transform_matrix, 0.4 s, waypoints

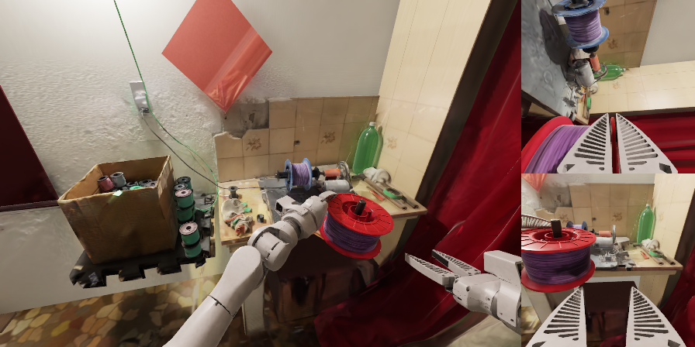R 297 -421 143, 93 15 -35, 16 -99 -1, 76. L 485 -216 220, 73 -68 -6, -2 -11 99, 9. Base. Camera -118 27 613, 89 0 -45, 0 -100 0
right matrix: 0.345 0.156 0.925 0.297 0.045 -0.988 0.150 -0.421 0.937 -0.010 -0.348 0.143; gripper: 0.076
left matrix: 0.684 -0.021 0.729 0.485 0.724 -0.108 -0.682 -0.216 0.093 0.994 -0.058 0.220; gripper: 0.009
base: 0.000 0.000 0.000

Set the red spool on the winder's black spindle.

right matrix: 0.345 0.156 0.926 0.297 0.045 -0.988 0.150 -0.421 0.938 -0.010 -0.348 0.143; gripper: 0.077
left matrix: 0.684 -0.023 0.729 0.485 0.724 -0.109 -0.682 -0.215 0.096 0.994 -0.058 0.212; gripper: 0.000
